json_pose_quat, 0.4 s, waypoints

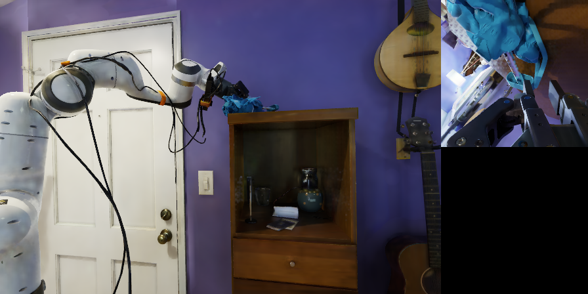R 625 -364 57, 28 -80 -53, 55 59 -59, 24. Camera -155 -722 -97, 84 55 -1, 55 -84 -2
{"arm": {"position": [0.625, -0.364, 0.057], "rotation": [0.258, 0.199, 0.853, -0.409], "gripper": 0.024}}

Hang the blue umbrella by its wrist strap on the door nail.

{"arm": {"position": [0.643, -0.405, 0.024], "rotation": [0.258, 0.195, 0.856, -0.404], "gripper": 0.023}}
